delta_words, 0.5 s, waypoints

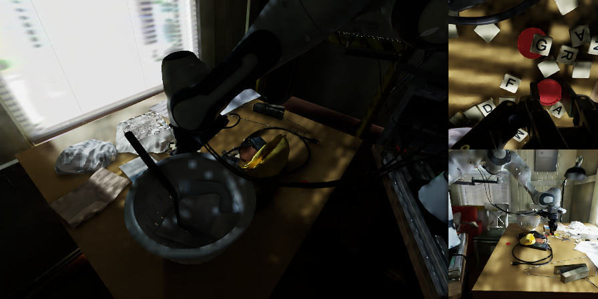R -105 514 526, 0 100 0, -53 0 -85, 30. Camera 530, 1 65 76, 100 -1 0

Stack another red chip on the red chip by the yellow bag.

R right 79 up 86 near 16 tipaway 0 close 30
